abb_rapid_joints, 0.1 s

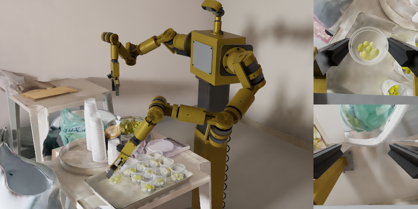R joints -48 40 86 -100 56 135 29, 430 -469 165, 1 -2 -100, -2 -100 2, 91. L joints 30 47 -40 -66 -73 66 19, 655 401 100, 39 -40 -83, -71 -70 1, 73. Camera 939 1738 910, -32 -88 -34, -94 34 0
T_ROB_R: MoveAbsJ [-48.0,40.2,86.2,-100.4,56.4,135.3,28.8], vmax, fine, tool0;
T_ROB_R: g_MoveTo 91.0;
T_ROB_L: MoveAbsJ [29.6,46.6,-40.0,-65.5,-72.7,65.5,18.8], vmax, fine, tool0;
T_ROB_L: g_MoveTo 72.5;

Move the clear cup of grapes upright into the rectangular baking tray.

T_ROB_L: MoveAbsJ [30.6,47.3,-39.7,-63.9,-72.9,64.3,20.3], vmax, fine, tool0;
T_ROB_L: g_MoveTo 71.6;
